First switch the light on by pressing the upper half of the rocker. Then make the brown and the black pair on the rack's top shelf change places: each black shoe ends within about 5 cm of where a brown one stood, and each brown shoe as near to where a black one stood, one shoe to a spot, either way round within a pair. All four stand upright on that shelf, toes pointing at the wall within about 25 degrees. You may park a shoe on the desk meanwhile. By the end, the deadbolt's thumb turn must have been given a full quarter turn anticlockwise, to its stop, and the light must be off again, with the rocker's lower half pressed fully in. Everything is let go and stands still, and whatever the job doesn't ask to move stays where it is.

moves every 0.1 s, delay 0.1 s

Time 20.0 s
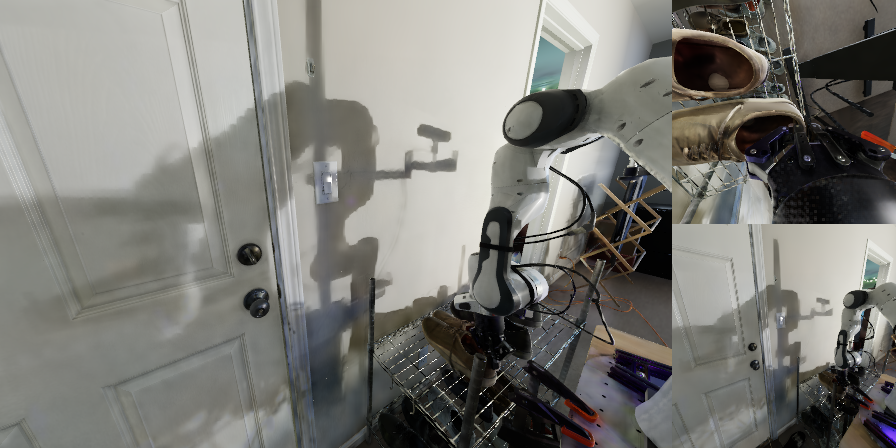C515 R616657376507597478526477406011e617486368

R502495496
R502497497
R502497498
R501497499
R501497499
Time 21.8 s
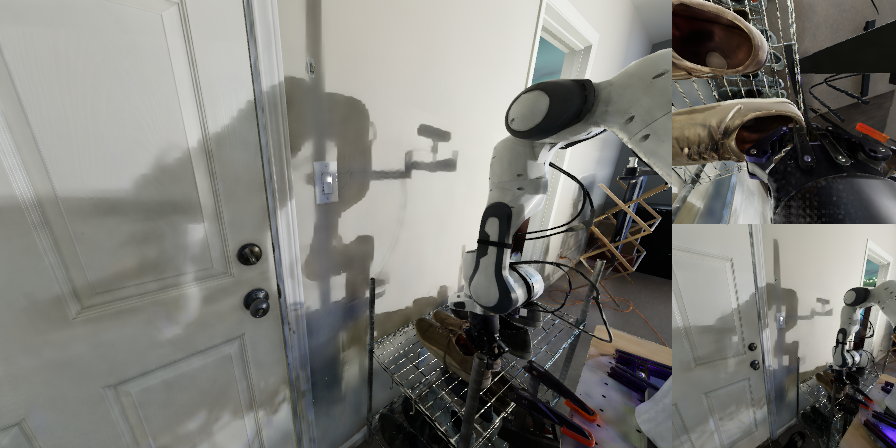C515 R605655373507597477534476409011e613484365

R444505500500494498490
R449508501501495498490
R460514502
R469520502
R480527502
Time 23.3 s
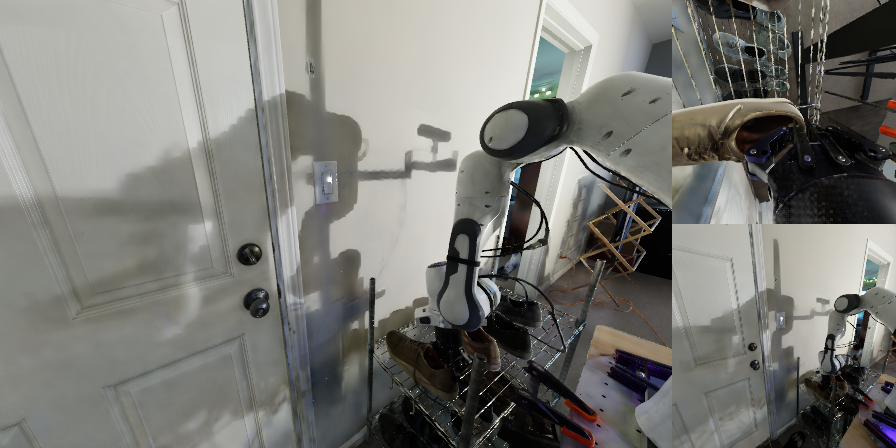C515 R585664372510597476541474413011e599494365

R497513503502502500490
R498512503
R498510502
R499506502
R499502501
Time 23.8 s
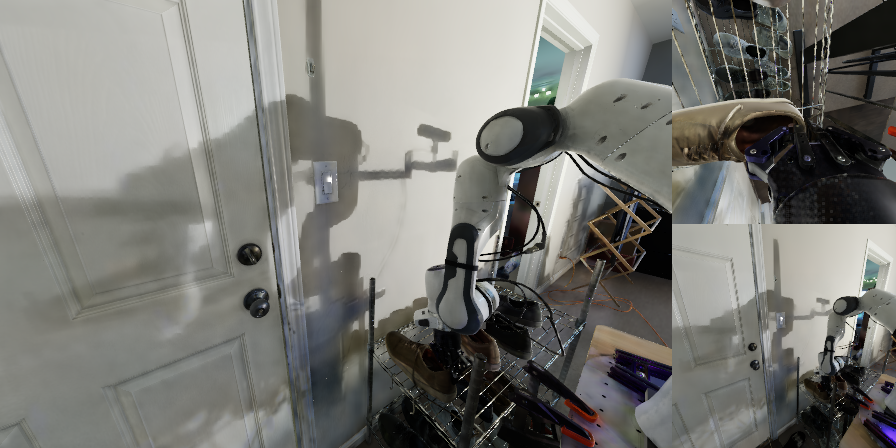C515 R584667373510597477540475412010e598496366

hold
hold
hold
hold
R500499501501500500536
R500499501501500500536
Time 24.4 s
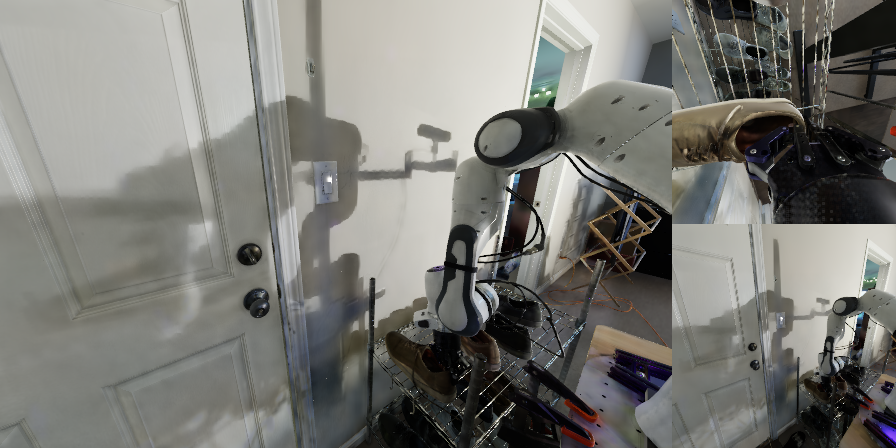C515 R584667373510597477540475412012e597497366

R500499501500500500534
R501499498499500500525
R502499498499500500517
R502499497499500500508
R502499497
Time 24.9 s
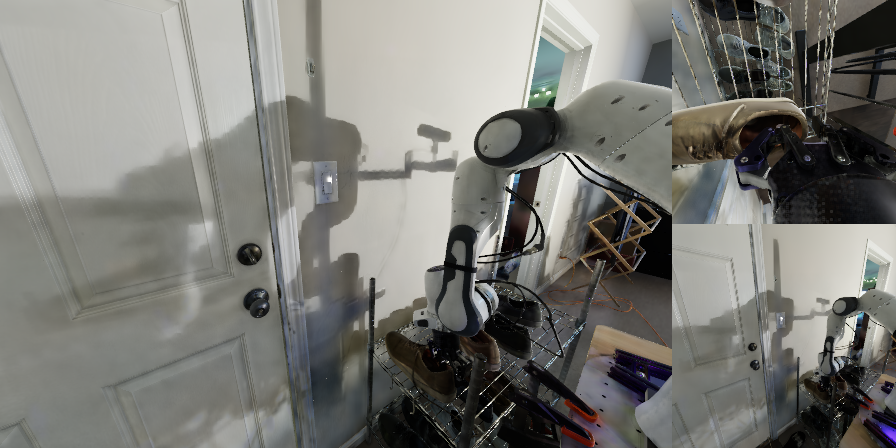C515 R583667374509597478540476411046e597497366

R502499497
R502499497
R502499497
R502499498
R501499498
hold
R499488502
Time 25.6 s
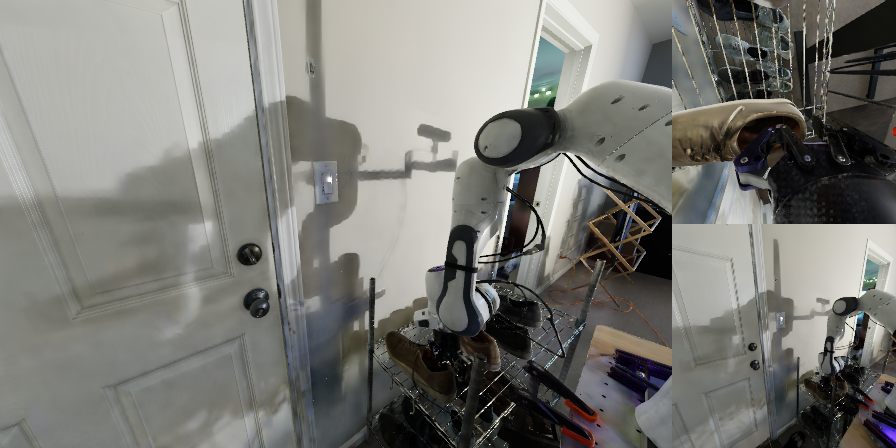C515 R584667373510597478540476411046e598496366

R497477504
R502459509
R507444513
R522436518
R535434522
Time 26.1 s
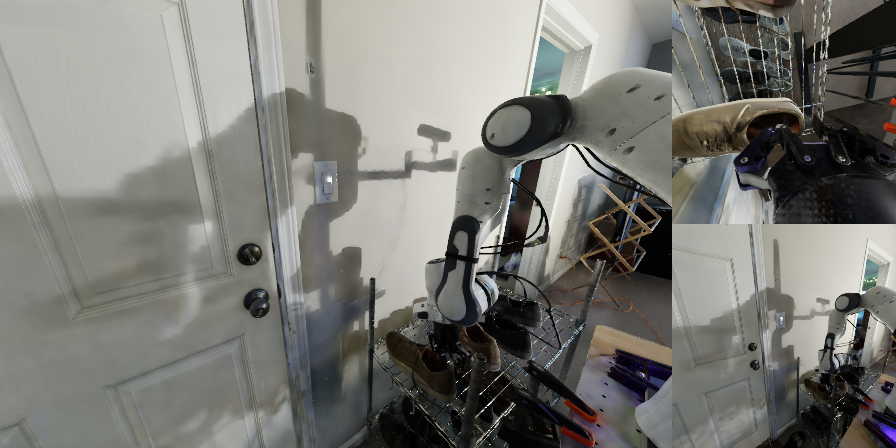C515 R585658377509597478539476411046e603489364

R554445525499499500506
R566456526499499500506
R577472528500500500510
R582484529500500499506
R583492531500500499510
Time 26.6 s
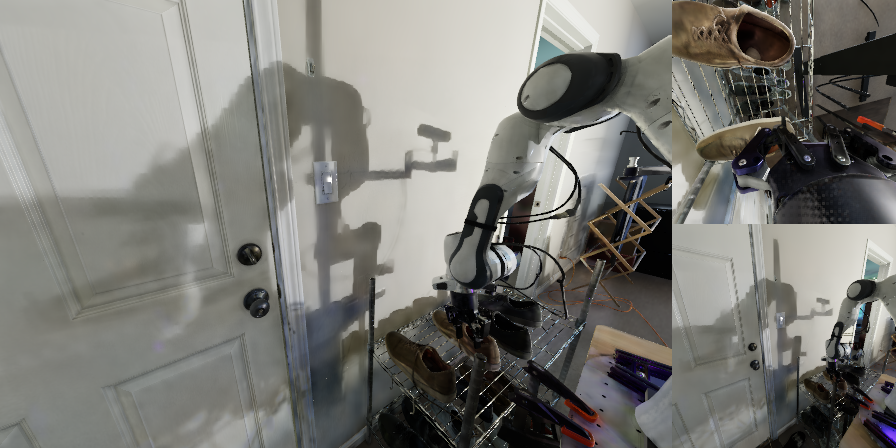C515 R611644389508597478536476410059e620477361

R582495532499499499506
R580496535499499499510
R579497539499499499506
R579499541500499499510
R579502541500499499505
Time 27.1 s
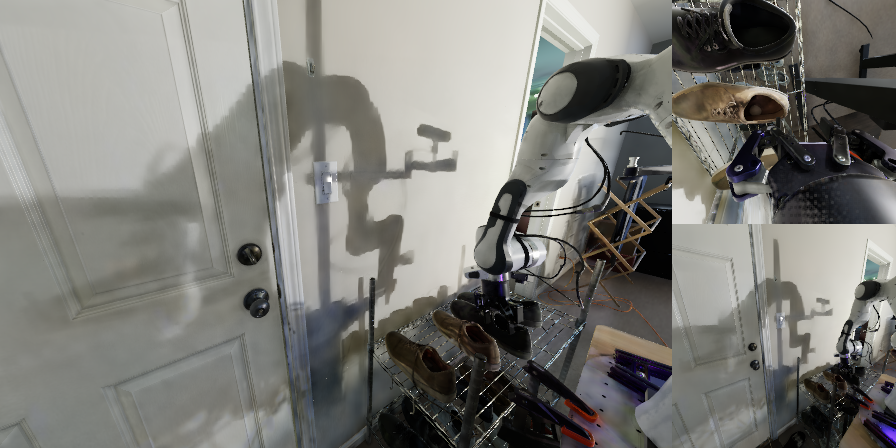C515 R639642399507597478533476409072e634476363

R578505540499499499510
R576507539499498499505
R566508536499498499508
R557508532
R536508523
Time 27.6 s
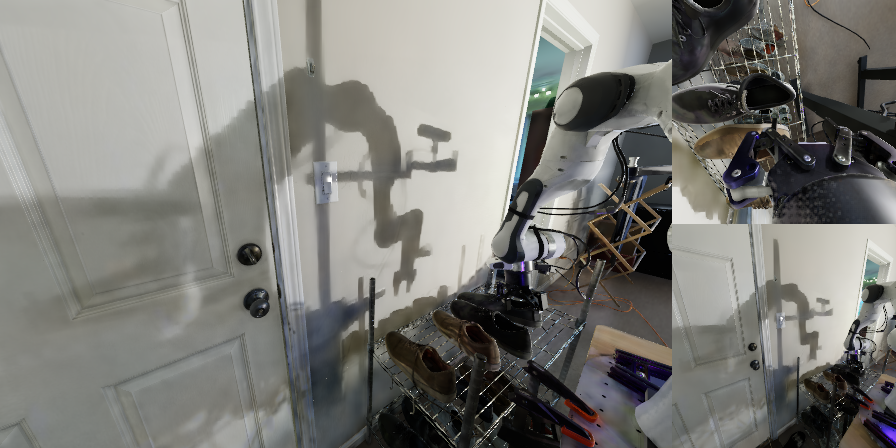C515 R667642412507597478531477408084e646480365

R519507516498497499500
R506506510498497499500
R501504508498497499500
R500503507499497499500
R501502506499497499500
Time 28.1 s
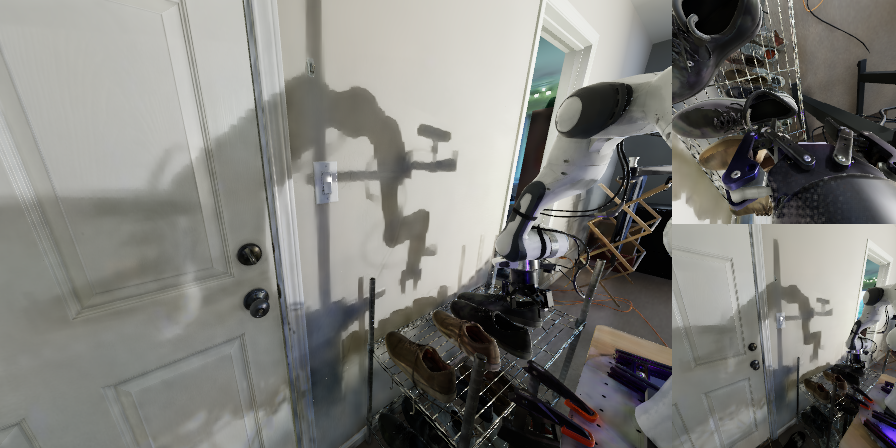C515 R670643413507597477531476408084e649483367

R501502505
R501502504
R501501502
hold
hold
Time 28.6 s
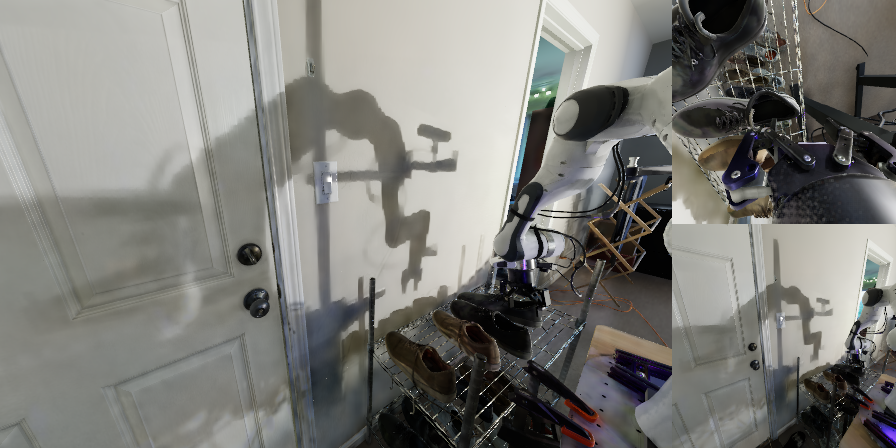C515 R670644415508597477533476409084e649484367

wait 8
R501507495500499500500
R501516490500498500500
R503531485500497500500
R503544483501497500500
R503551486502498500500
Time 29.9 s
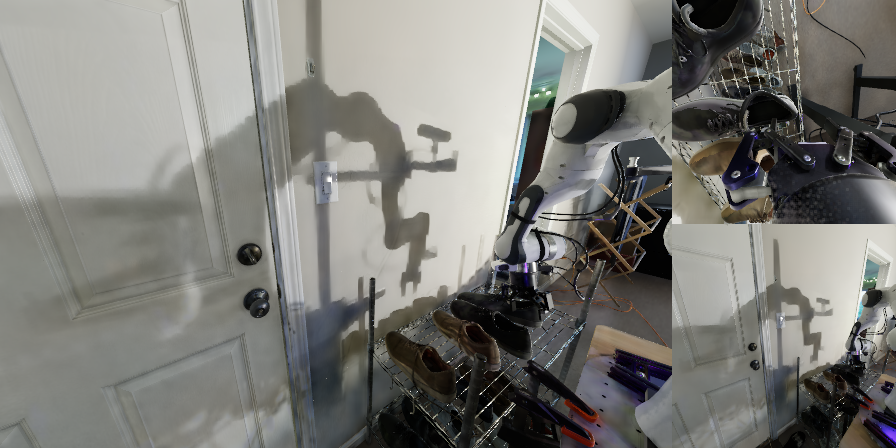C515 R671648411509596475535474410084e649487369

R503554488
R503546494
R504538500503500500500
R503525505503500500500
R502514508503500500500
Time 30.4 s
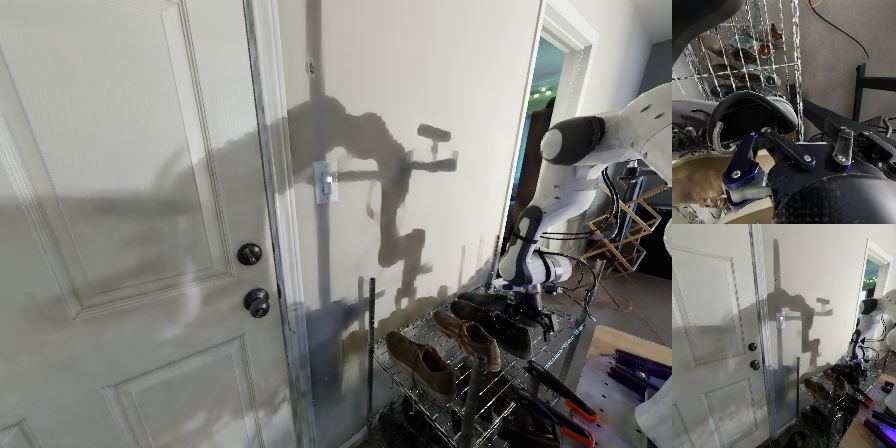C515 R672663405509596474536473411084e651496374

R499508508504500500487
R497504507504500500487
R497504506503500500460
R497504504503500500460
R497504504503500500460
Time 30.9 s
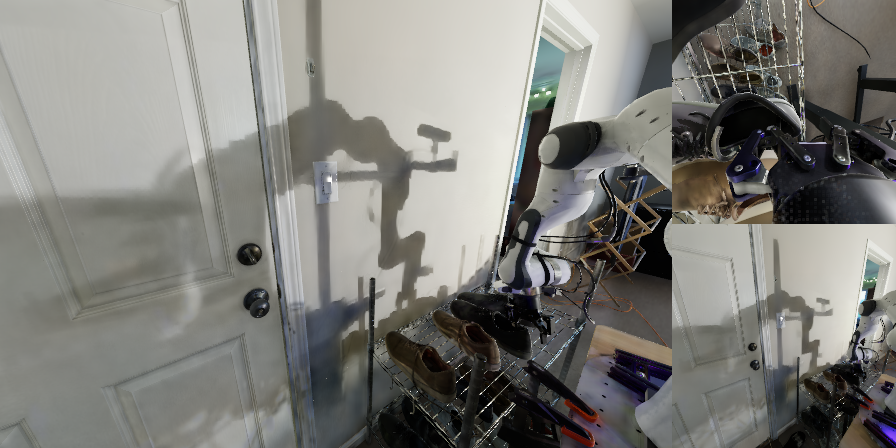C515 R672664406509596475536473411062e651498375

R498504504503501500460
R498504504503501500460
R499504504503501500460
R499504503502501500465
R499503501502501500474
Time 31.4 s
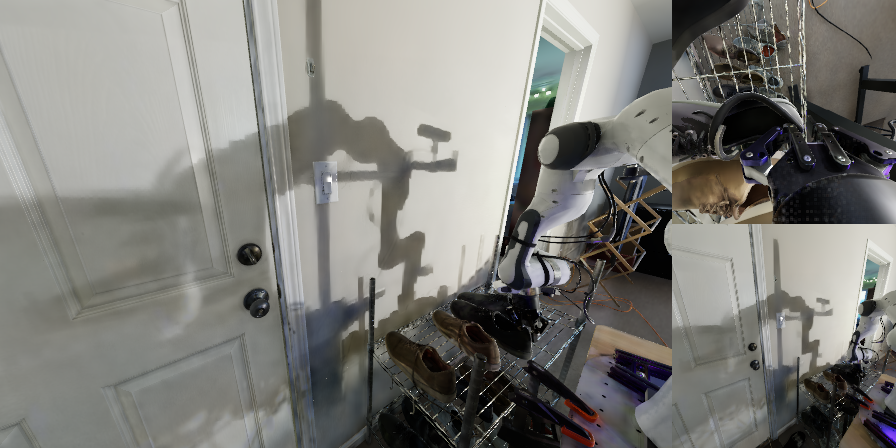C515 R672664408509597477537475410017e650498375

R499502499501501500483
R499502499501501500484
R499502499501501500484
R499502499
R499502499
R499502499
R499502499
R499500499
R499499499
R499490499
R499480499
R499461499
R499442499
R499422499
R499407497
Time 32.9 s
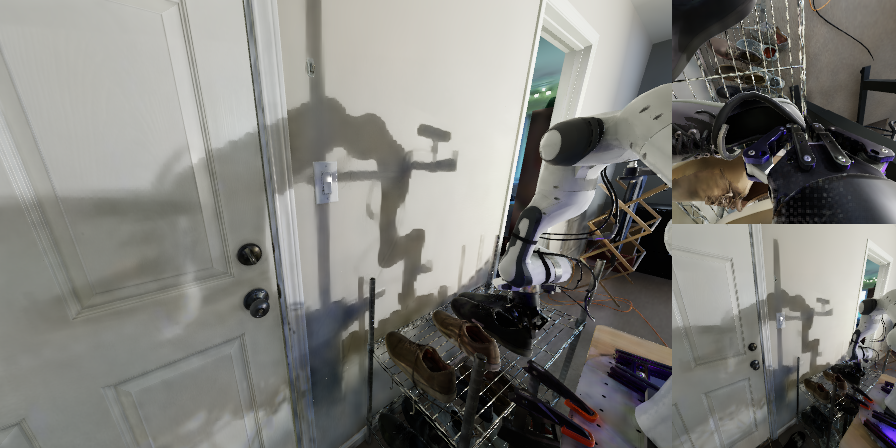C515 R672658409509597478536476410017e650492372

R499408494
R498415491
R496438489
R495460488
R495477488498499502490
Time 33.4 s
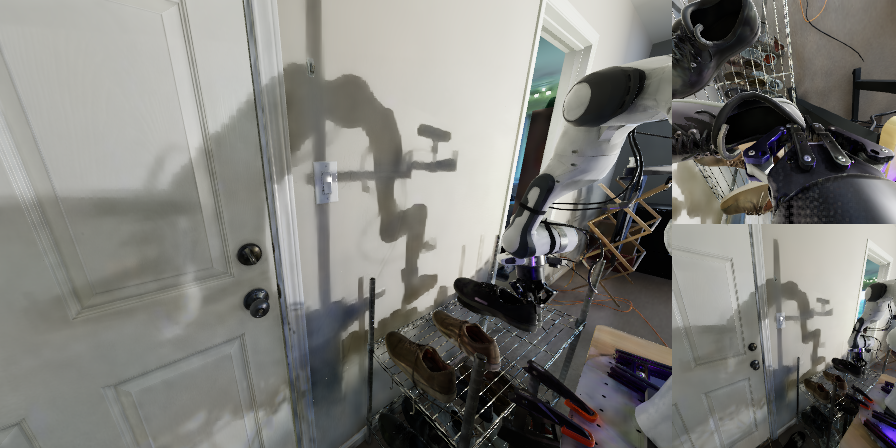C515 R673635410510597479535477409017e648476362

R496486490498499502490
R497488492498499502490
R498488496
R499488499
R500491500
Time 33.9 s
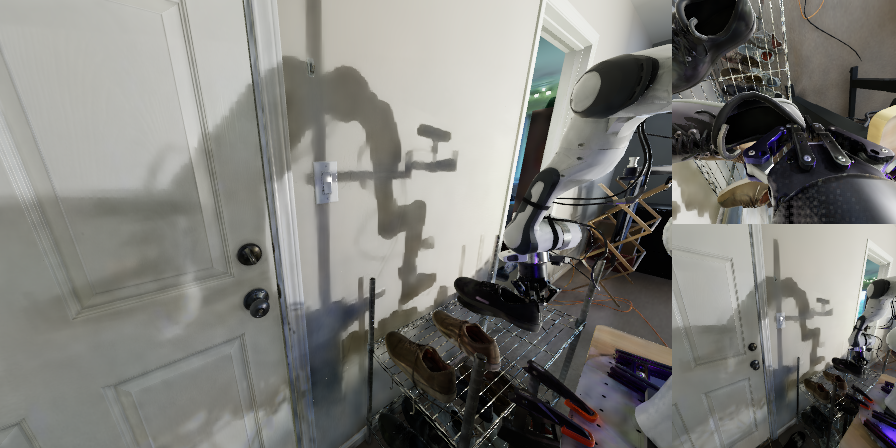C515 R672632407509597477536475410017e648473359

R499495500
hold
R499503500
R499504501
R500504501
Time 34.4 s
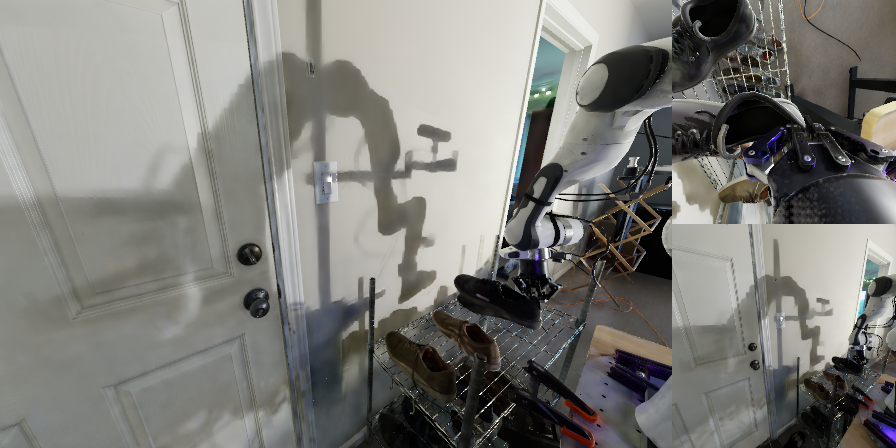C515 R672630407509597477536476410017e648471357

R500503502
R500503502
R500503502
R500503502
R500503502
R500503502
R501503503
R501502503
R501501504
R501501503
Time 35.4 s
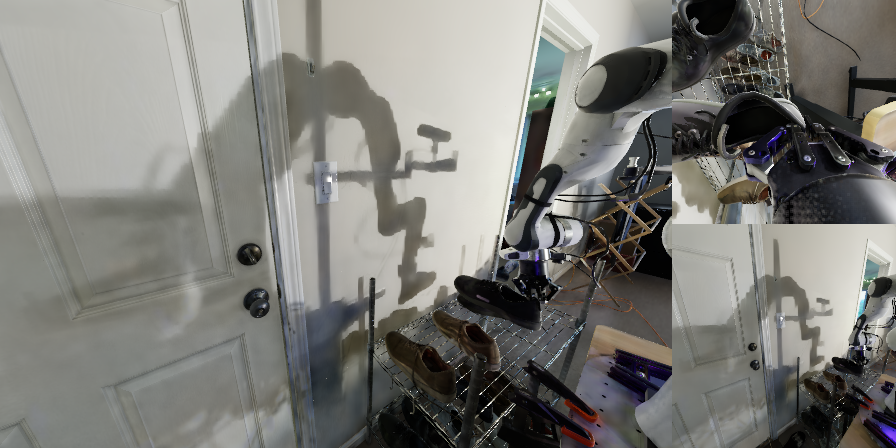C515 R672631407509597477536475410017e648472358

R500500502
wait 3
R490496494
R481492488
R464488476
R451484466
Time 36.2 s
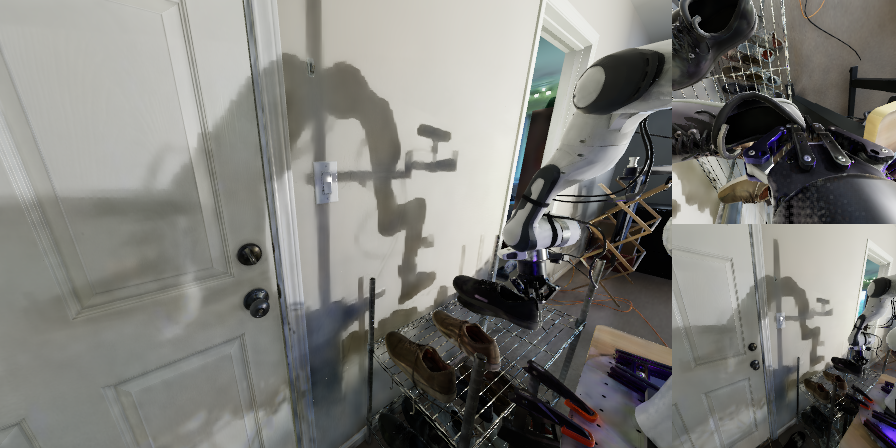C515 R669632406509597476537475410017e646471357

R436482456501502500490
R428481450502503500490
R424482445502504500490
R423484443502504500490
R427487444503504499490
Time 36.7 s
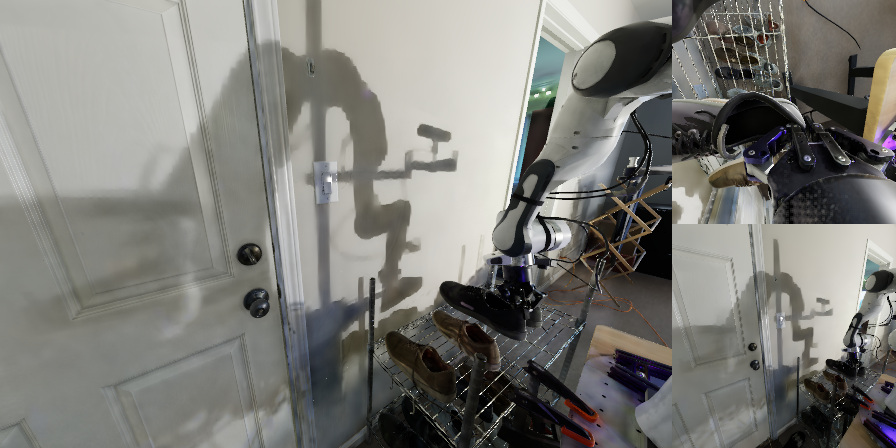C515 R640630390508596475535474410017e636465352

R431490446503503499490
R441496452503503499490
R448501458503503500490
R461511468502503500490
R470520475502503500490
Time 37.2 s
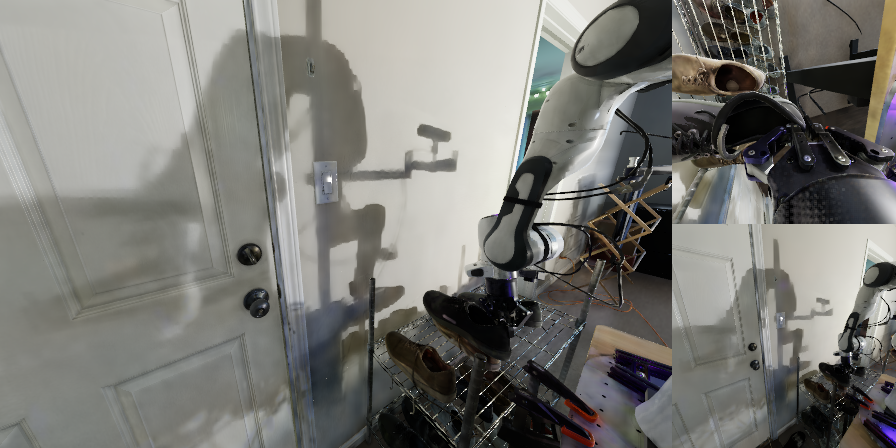C515 R619631376508597476534474410017e627464350

R481533483502502500490
R488545487
R495556491
R499563496
R500563500
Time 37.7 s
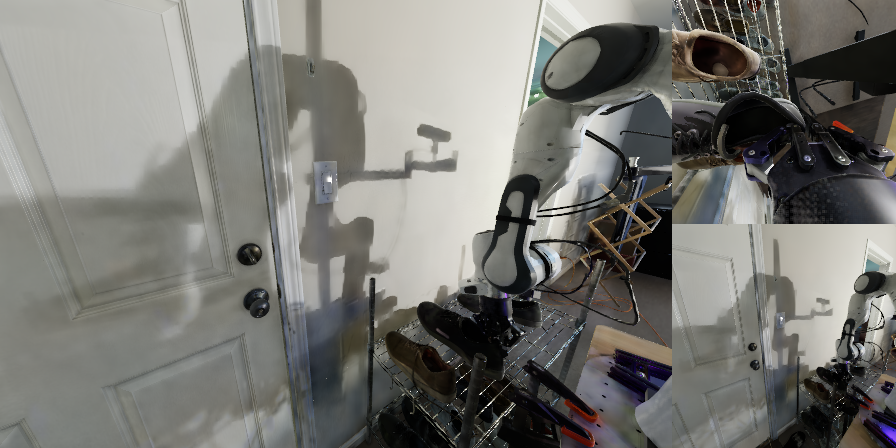C515 R614644371507597476533475409017e620473358

R500561502
R500552502
R499544502
R499532501
R499523501
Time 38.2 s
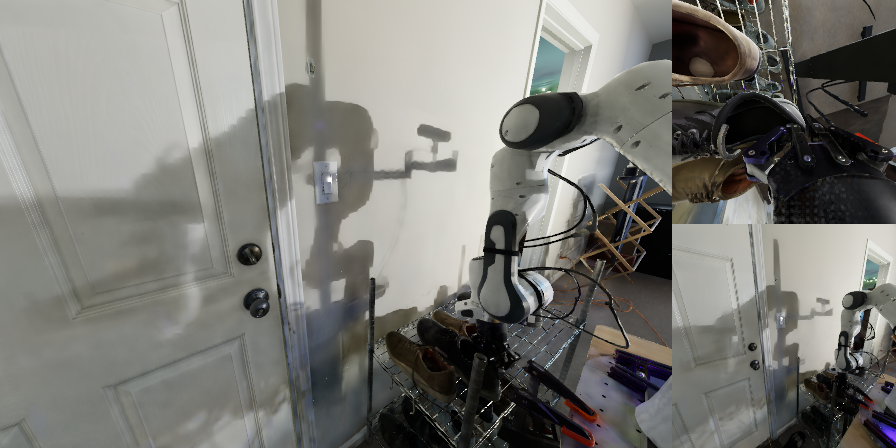C515 R615662371508597476533474409017e616489369

R499513501
R499506501
hold
hold
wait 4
R499501501502500500530
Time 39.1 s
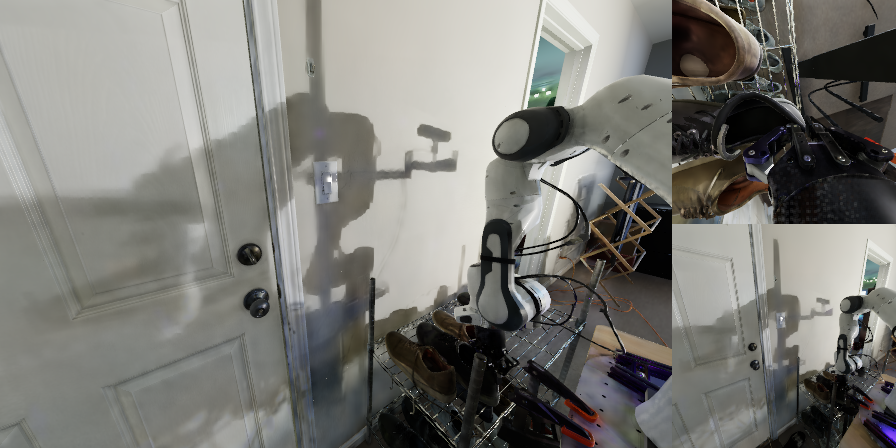C515 R615665371508597476533474409017e615493372

R499501501502500500530
R499501501502500500529
R500501497501500500520
R501501495500501500511
R501502495
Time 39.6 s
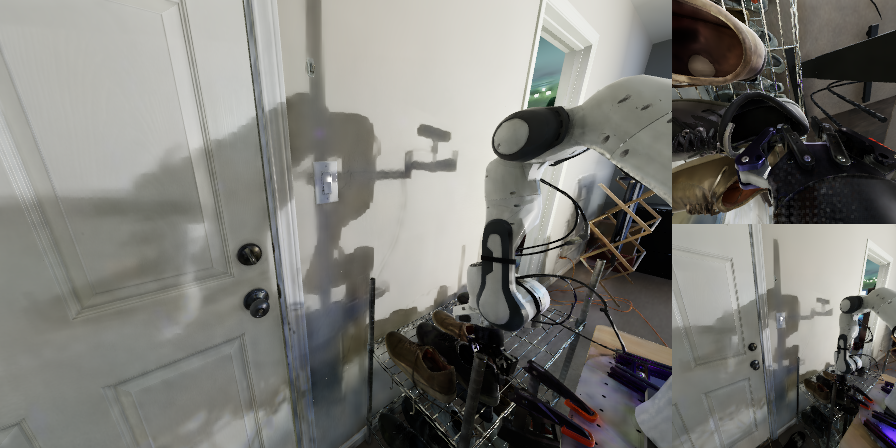C515 R614665372508597478533476409047e614494372

R501501495
R501501496
R501500497
hold
hold
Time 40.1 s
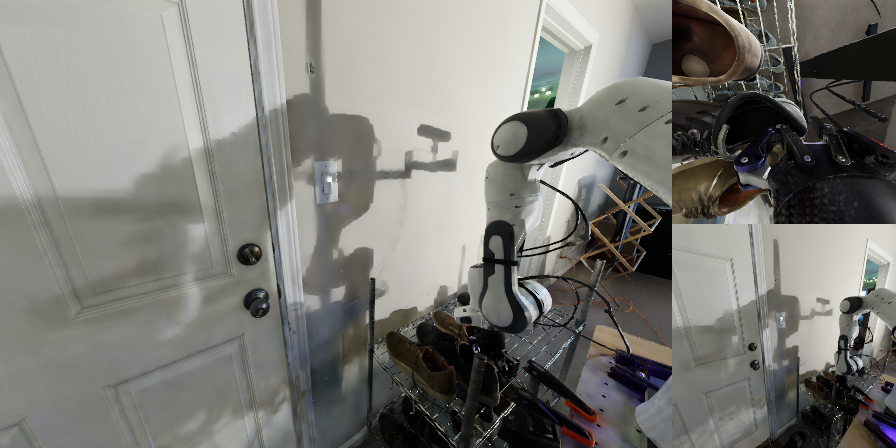C515 R614665371508597477532476408046e615494372

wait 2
R499487503
R498476506
R501460515
R504446522
R513441533
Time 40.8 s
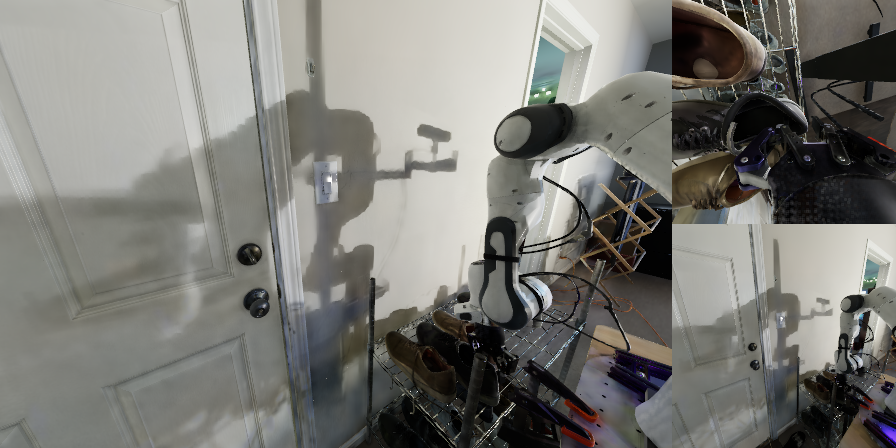C515 R614660375507597479531478408046e618489370

R522441542498501500500
R532453551497503500515
R538466556497504500515
R536480554497505500517
R530492548497505501508
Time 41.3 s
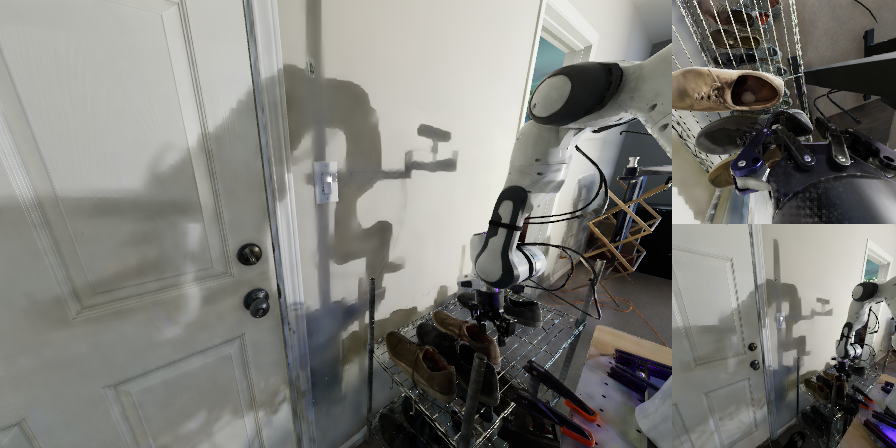C515 R626645394507598480525479406063e628478364

R515498530496503501500
R502501516496501501500
R493503505496499502500
R490503500496498502500
R491502499496499502500
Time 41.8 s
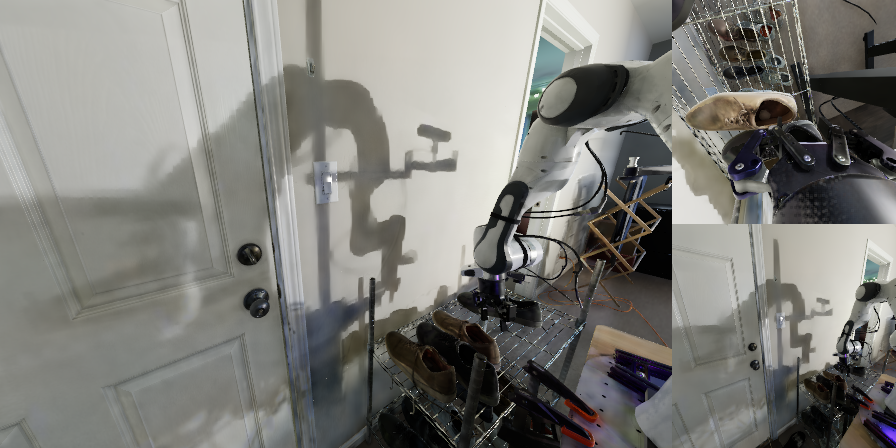C515 R632644401507598480522479405066e634478365

R493501500496499502500
R495501502497499501500
R497501502
hold
hold
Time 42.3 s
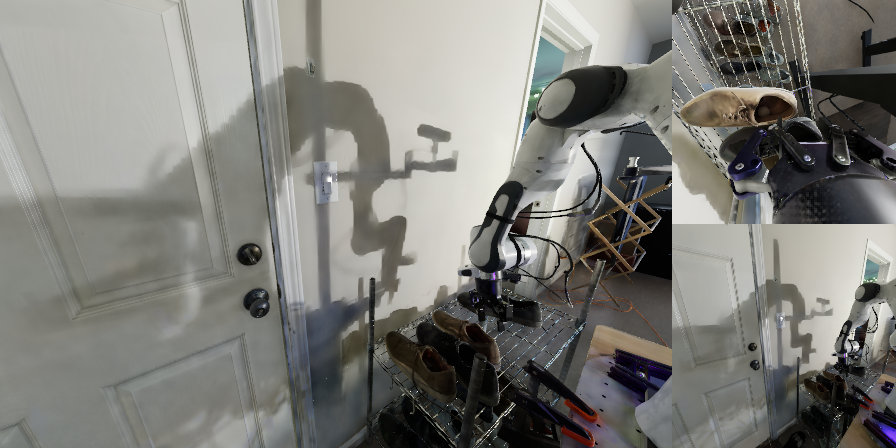C515 R630645402506597476523476406066e633479365

hold
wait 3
R501509497
R502519494
R503534491
R504547490
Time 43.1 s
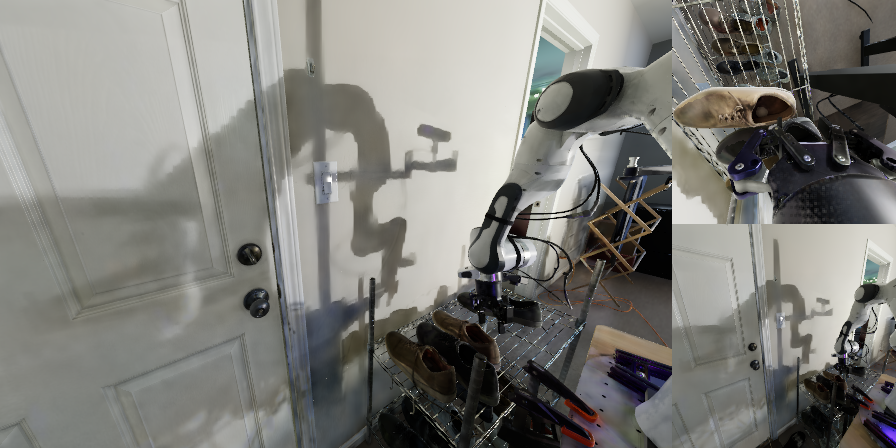C515 R630648399505597474523474406066e633482367

R504553491502501500500
R505554492
R504545496503500499500
R503536500503500499500
R502522504504500499500
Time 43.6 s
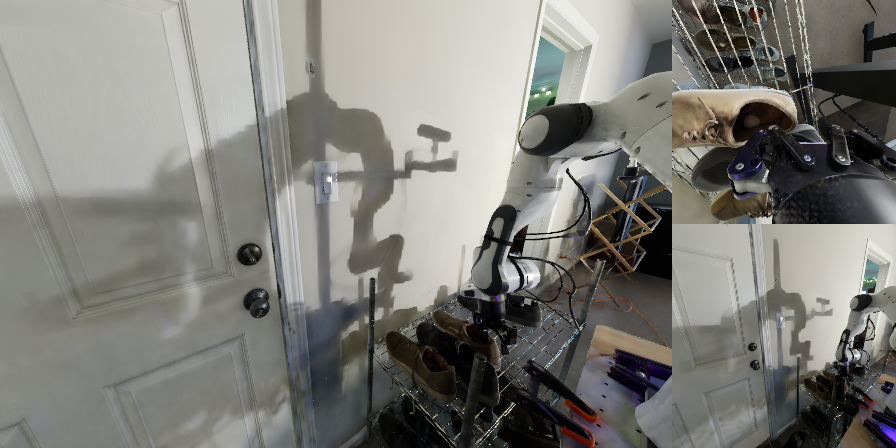C515 R631664394504596473522473406066e633493374

R502512507504500499500
R502505507504500498486
R502502507504500498486
R502501506503500498490
R502501505503500499500
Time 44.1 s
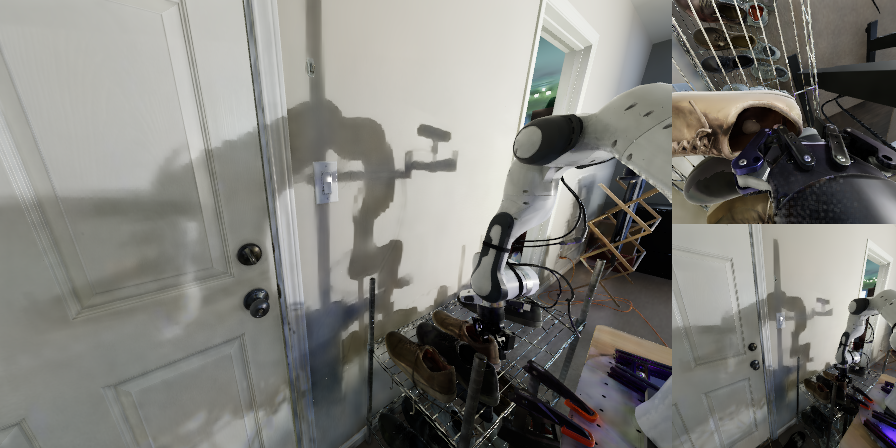C515 R631666395504596474523474406052e633497376

R501501503
hold
hold
hold
hold
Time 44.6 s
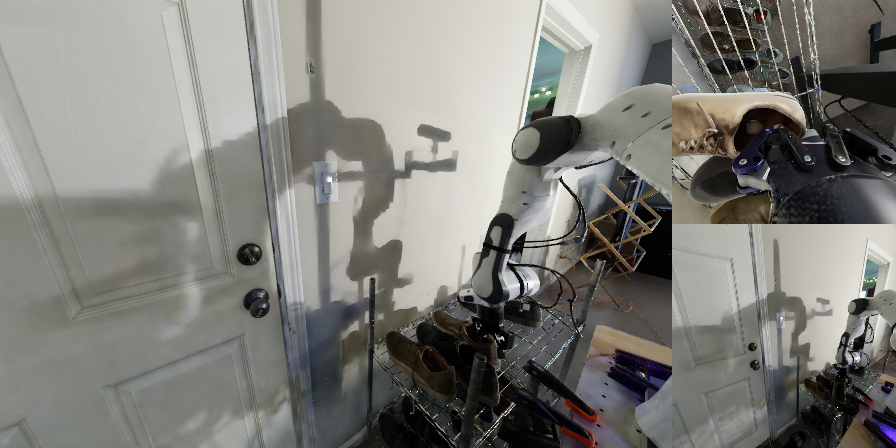C515 R631667396505597476522476406052e632497376

hold
hold
R500499499500500500460
R500499499500500500460
R500499499500500500460
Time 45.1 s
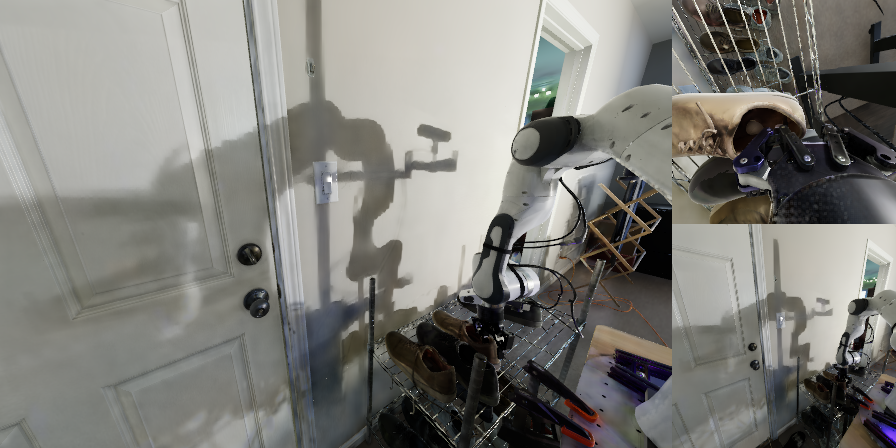C515 R631667396505597476522476406040e632497376

R500499499500500500460
R500499499500500500469
R500499500500500500478
R500499499500500500487
R500499499500500500489
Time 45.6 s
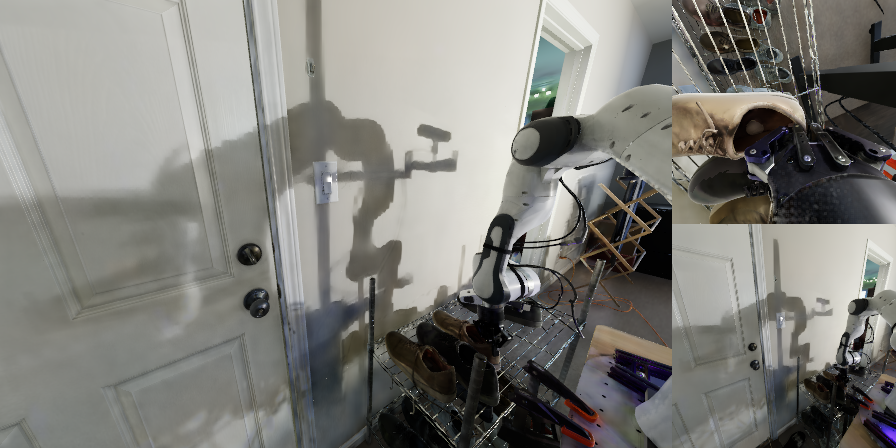C515 R631667396505597476522476406012e632497376

R500499499500500500489
R500499499500500500489
R500499499
R500499499
R500499499
R500499499
R500492499
R500486499
R500476500
R500467503
R500463505
R500462505
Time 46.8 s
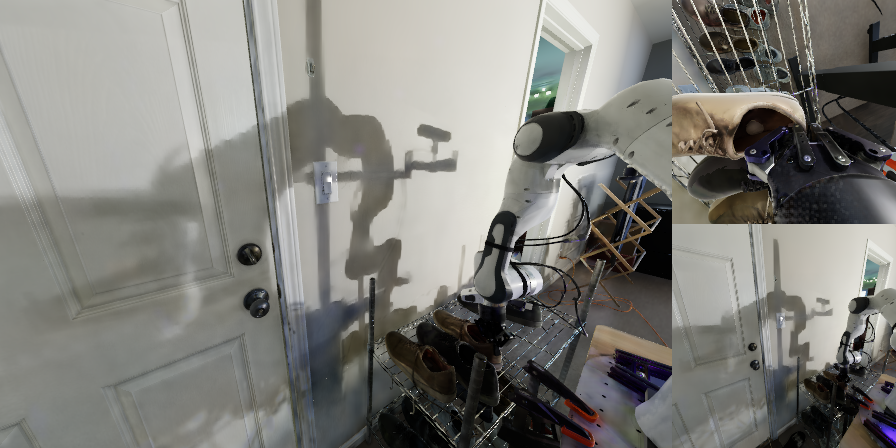C515 R631663395505597477522476405012e632493374

R500470503
R500479502
R500486501
R500491501
R500492502
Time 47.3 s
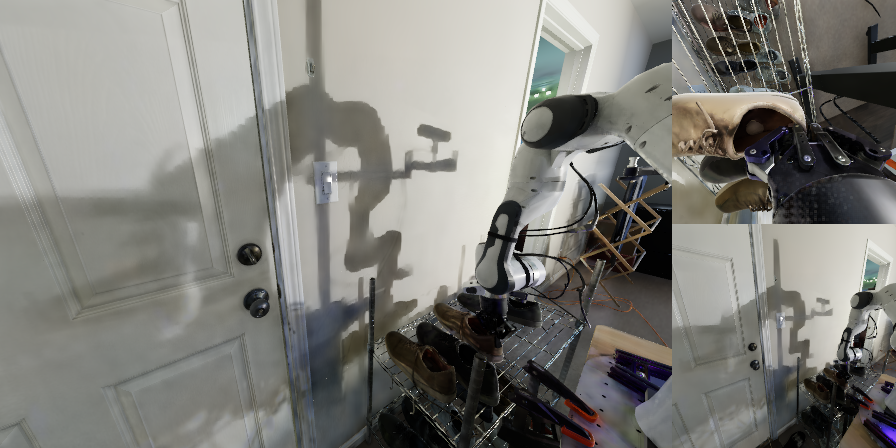C515 R632657395505597478522477405012e632488371

R500492503
R499493504
R499494504
R499497504
R500500502
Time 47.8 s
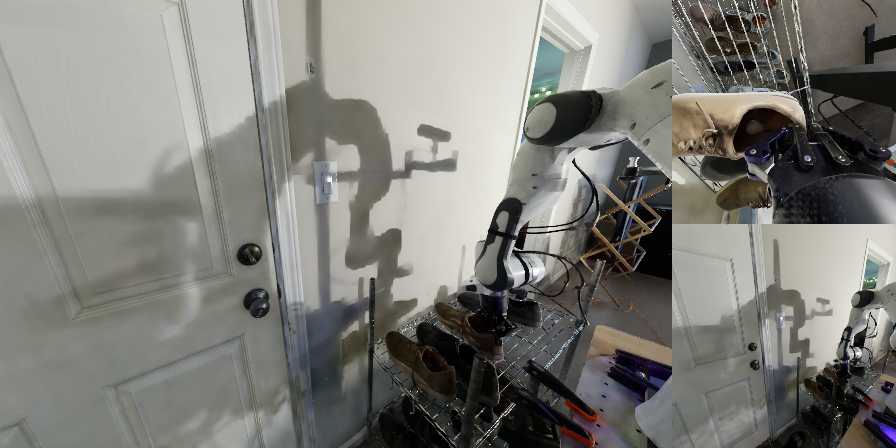C515 R632655395505597476522476405012e633486370

hold
R500503500
R500503500
R499503501
R500503501
R500503501
R500503501
R500503501
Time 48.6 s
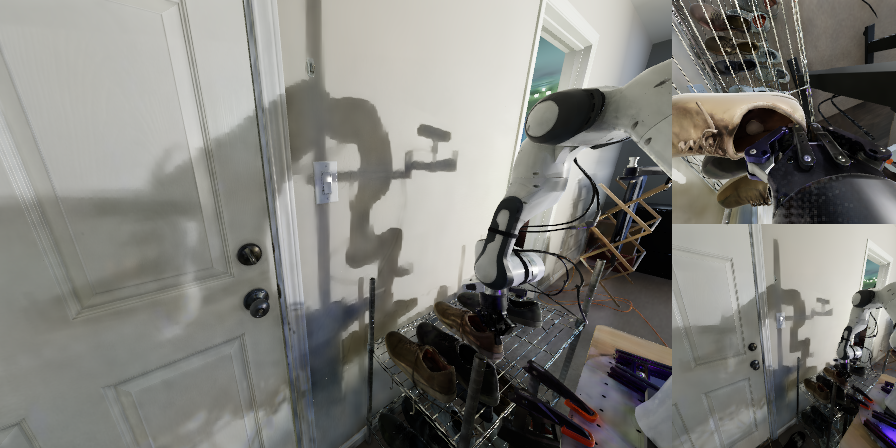C515 R631655395505597476522476406012e633486370

R500503500
R500502500
hold
hold
hold
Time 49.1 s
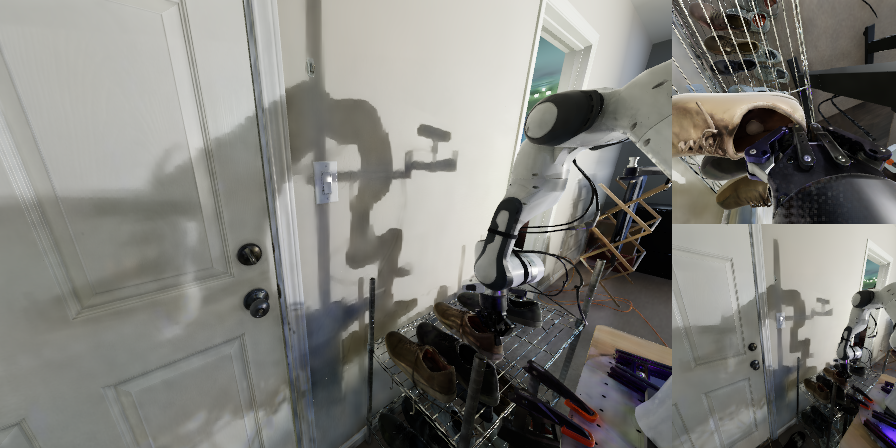C515 R631656395505597476522476406012e634486371

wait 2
R510500504500497500490
R521500508500495500490
R537500514500491499490
R549500518500489499490
R558500521500486499490
